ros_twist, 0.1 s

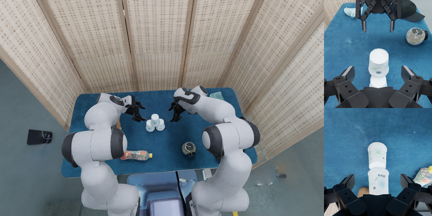R 546 -47 165, -6 57 -82, -100 -9 0, 85. L 529 131 215, 8 -76 -64, -99 -11 0, 85. Camera -111 25 1256, 55 -1 -84, 0 -100 1

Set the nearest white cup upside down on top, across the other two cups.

right_twist: {linear: {x: 0.000, y: 0.000, z: 0.000}, angular: {x: 0.00, y: 0.00, z: 0.00}}
right_gripper: {position: 0.085}
left_twist: {linear: {x: 0.001, y: 0.003, z: 0.001}, angular: {x: 0.00, y: 0.00, z: 0.00}}
left_gripper: {position: 0.085}
